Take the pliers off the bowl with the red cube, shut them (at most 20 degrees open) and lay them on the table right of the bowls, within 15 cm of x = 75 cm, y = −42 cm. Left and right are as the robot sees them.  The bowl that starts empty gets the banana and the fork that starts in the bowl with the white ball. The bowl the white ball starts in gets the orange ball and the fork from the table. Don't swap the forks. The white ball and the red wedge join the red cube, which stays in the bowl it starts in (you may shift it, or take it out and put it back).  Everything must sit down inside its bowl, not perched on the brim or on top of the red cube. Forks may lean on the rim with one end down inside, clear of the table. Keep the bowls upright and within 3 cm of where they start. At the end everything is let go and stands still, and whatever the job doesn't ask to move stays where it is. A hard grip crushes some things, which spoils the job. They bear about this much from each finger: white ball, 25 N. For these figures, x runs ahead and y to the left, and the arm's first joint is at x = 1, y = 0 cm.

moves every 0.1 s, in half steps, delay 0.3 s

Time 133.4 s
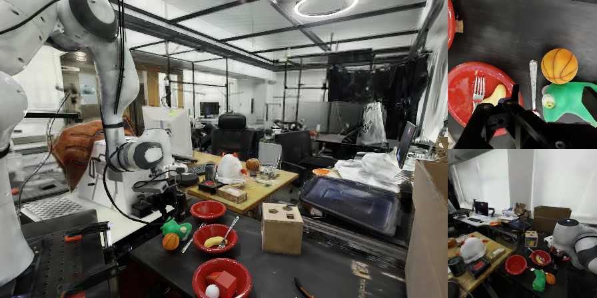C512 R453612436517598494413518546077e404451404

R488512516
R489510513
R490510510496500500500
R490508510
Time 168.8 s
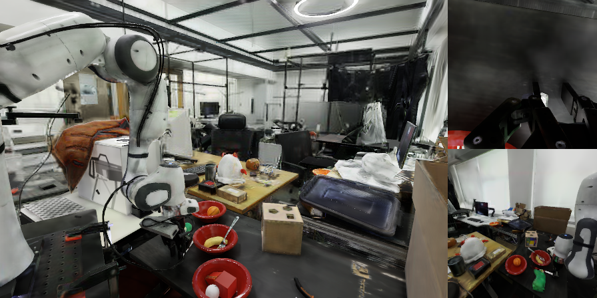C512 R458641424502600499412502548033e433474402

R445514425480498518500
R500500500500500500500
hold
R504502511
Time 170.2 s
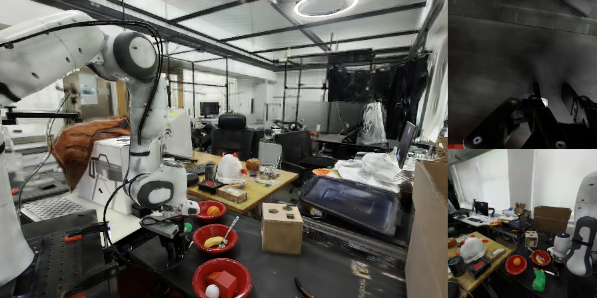C512 R457641421497600493413500549033e432473402

R469510451490496510500
R468508445490496510500
R465508439490496510500
R464508438490496510500
R466506437490496510500
R500500500500500500500
hold
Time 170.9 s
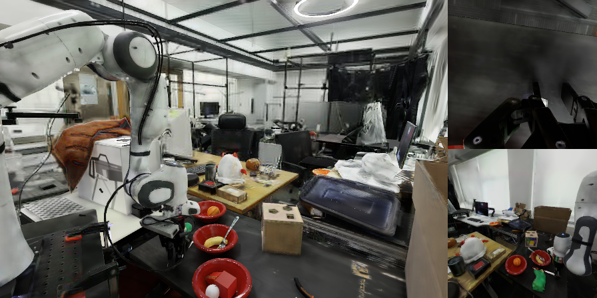C512 R456641420496600493413500549033e432473402

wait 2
R501476502
R499454503
R508440511509500495500
R513426520516498491500
R514426522522498490500
R507434517523498492500
R501442511522496495500
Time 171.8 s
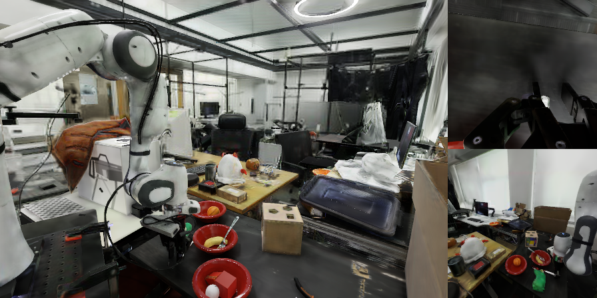C512 R458640421499600494413501549033e432472402

R501450506520494496500
R498454505517494498500
R498456508520492496500
R500456512523490492500
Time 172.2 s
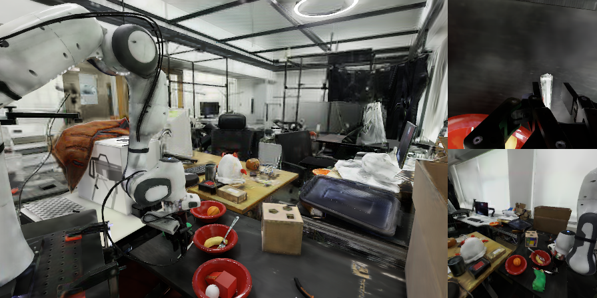C512 R461636425505600504414503550033e434470399

R500458512527490490500
R497466506521490493500
R492474502514492497500
R489478501507492501500
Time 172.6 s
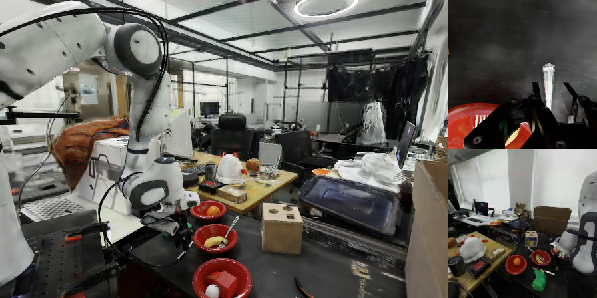C512 R463633427510599513414502550033e438470395

R489476504505492502500
R488474507505492502500
R489474506505492502500
R494476501504492503500
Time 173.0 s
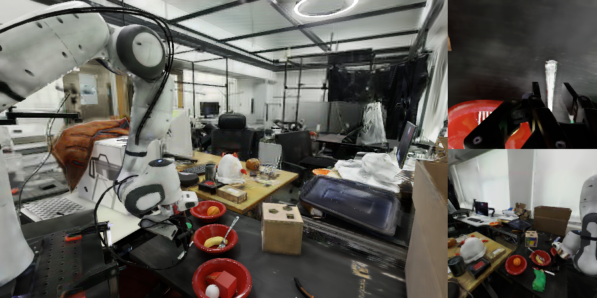C512 R464632426513597519414502550033e442471392

R496478497
R500482496
R498488496
R495494498
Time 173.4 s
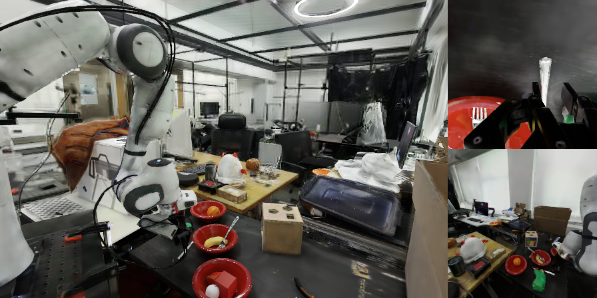C512 R463631428512597521412500548033e443471391

R496500500
R496504500
R498506501
R500506500
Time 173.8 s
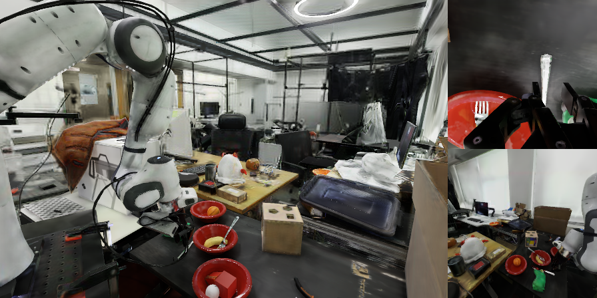C512 R463629427511597522412500547033e443468389

R501506502
R504504503
R504504503
R505502504
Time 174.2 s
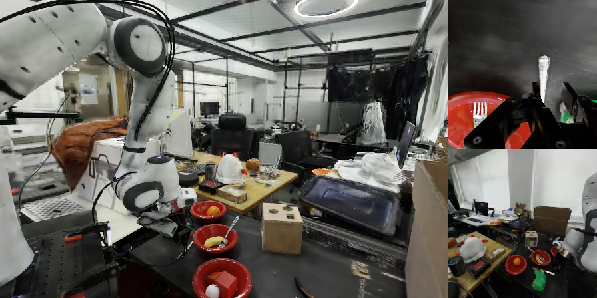C512 R462629427511597522412499547033e443468389

R505502504
R504502503
R503502501
hold
hold
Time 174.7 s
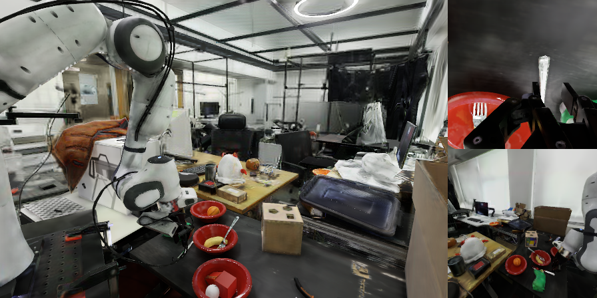C512 R462629427510597521411499546033e443468389

R501504497
R509522509
R514536517
R513540520
R512548518
R508548514
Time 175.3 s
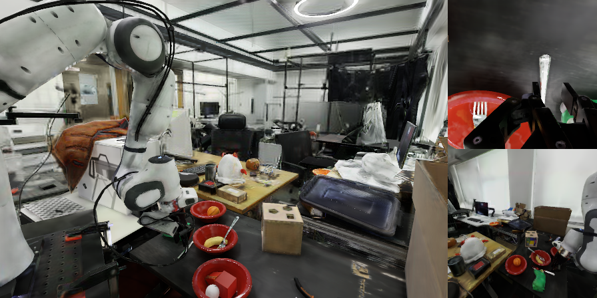C512 R463629428511597521411500546033e443469389

R506548511
R505540509
R503534505
R501530502
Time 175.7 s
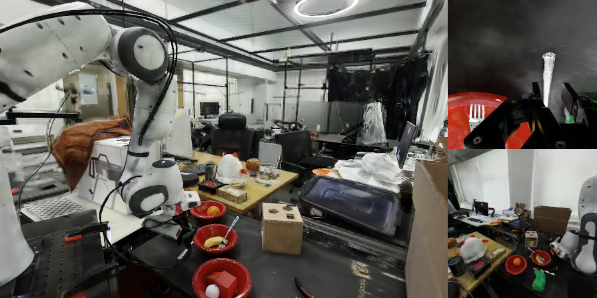C512 R464635430510597521411500546033e444473391

R497530499
R496530497
R497528499
R498522501
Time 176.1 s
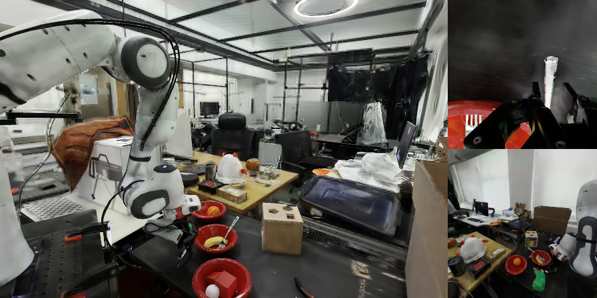C512 R464638430510597521411499546033e444477392

R501516502
R501510502
R503508501
R503506501
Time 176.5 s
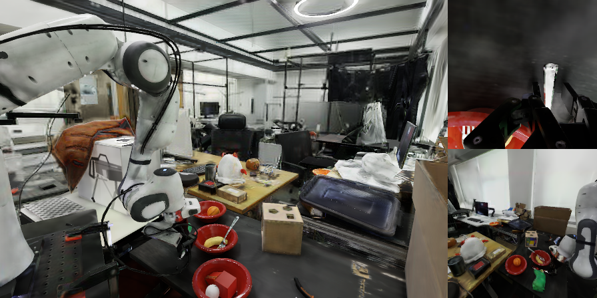C512 R464640430509598520411499546033e445479393

R501506502
R501506502
R501506502
R501504502
hold
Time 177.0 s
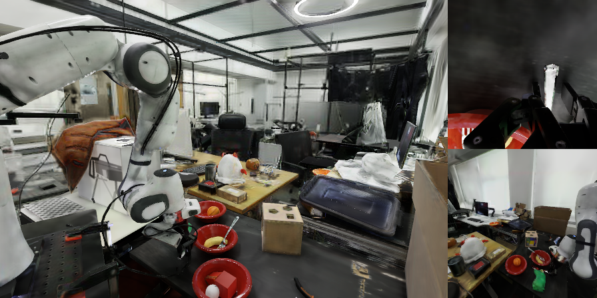C512 R464641430510597521411499546033e445480393

hold
hold
hold
hold
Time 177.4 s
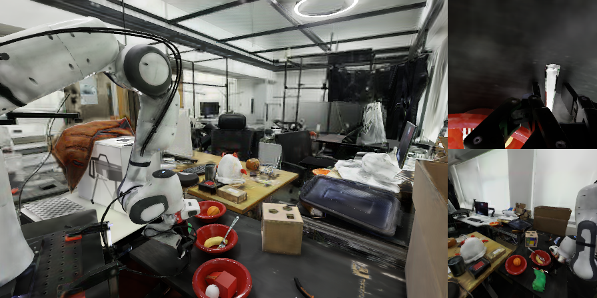C512 R464641430511597521412500547033e445480393

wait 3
R498504501500500500467
R498504501500500500467
R497504499498500501470
R494504501498500501480
R491502500499500503487
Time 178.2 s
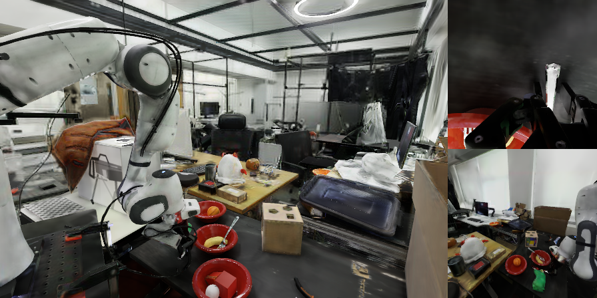C512 R465641430512597522412500547024e445481393

R491502500499500503487
R491502500499500503487
R491502500
R491502500
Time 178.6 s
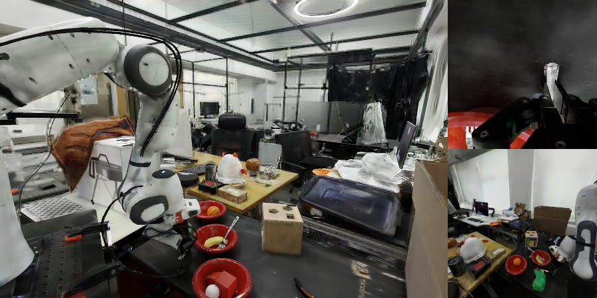C512 R465641430512597522412500547012e445480393

R491502500
R491502500
R492488498
R493474495
R493456490
R494436485
R494408485
R497382486
R498362488
R494352485
R492380481
R490410478
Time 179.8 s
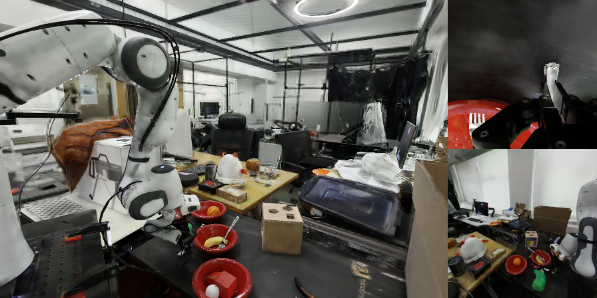C512 R465635430512597522412501547012e444475392

R489440476
R490458478
R491466480
R497468486
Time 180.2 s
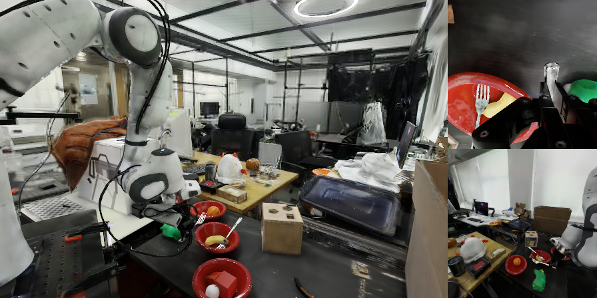C512 R465623431512597522412500547012e440463389

R503470494
R506478499
R505488502
R502498504
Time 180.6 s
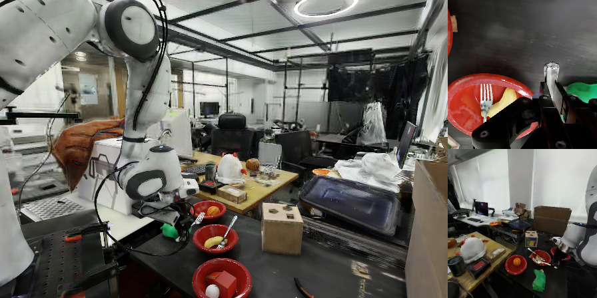C512 R464620428511597521412499547012e439460387

R502504504
R501508502
R501508502
R503508501
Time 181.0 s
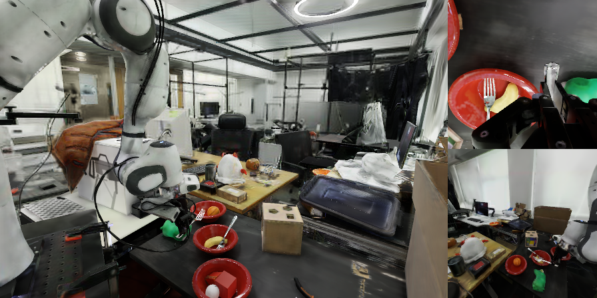C512 R464617428511597521412499548012e438457385

R503508501
R503508501
R503508501
R504506503
